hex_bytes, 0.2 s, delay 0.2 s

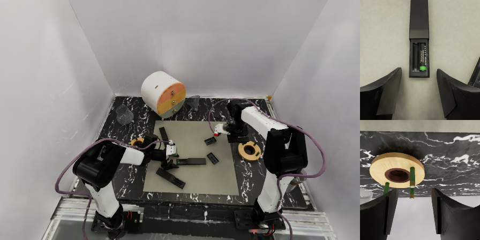R 310 725 449, 13 99 5, 0 -5 100, 55. L -38 795 351, 91 41 2, 1 1 -100, 56. Camera 817, -2 78 62, 100 3 0

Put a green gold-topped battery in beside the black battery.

8077FC7FC8047FF80E6478008008008008008005DD
